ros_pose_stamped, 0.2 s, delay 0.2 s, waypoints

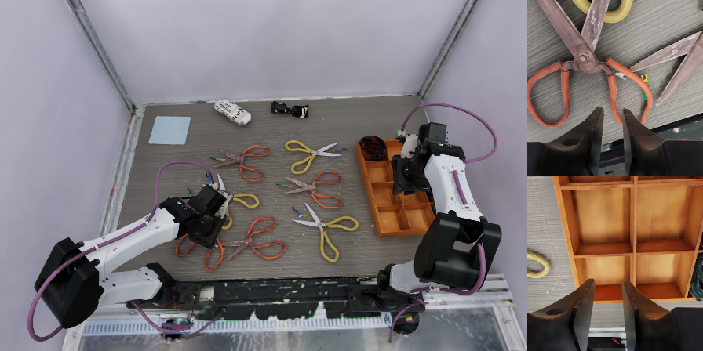R 277 -366 129, 34 1 -94, 1 -100 0, 25. L 145 185 59, 25 -12 -96, -41 -91 1, 20. Camera -169 -4 955, 51 3 -86, 2 -100 -3
right_pose: {position: {x: 0.2770, y: -0.3661, z: 0.1286}, orientation: {x: -0.985, y: -0.007, z: -0.170, w: 0.001}}
right_gripper: {position: 0.0248}
left_pose: {position: {x: 0.1455, y: 0.1855, z: 0.0589}, orientation: {x: 0.968, y: -0.207, z: 0.135, w: 0.034}}
left_gripper: {position: 0.0202}

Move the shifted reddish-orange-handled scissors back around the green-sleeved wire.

right_pose: {position: {x: 0.2765, y: -0.3662, z: 0.1283}, orientation: {x: -0.985, y: -0.003, z: -0.172, w: -0.002}}
right_gripper: {position: 0.0241}
left_pose: {position: {x: 0.1371, y: 0.1888, z: 0.0547}, orientation: {x: 0.969, y: -0.212, z: 0.124, w: 0.031}}
left_gripper: {position: 0.0211}
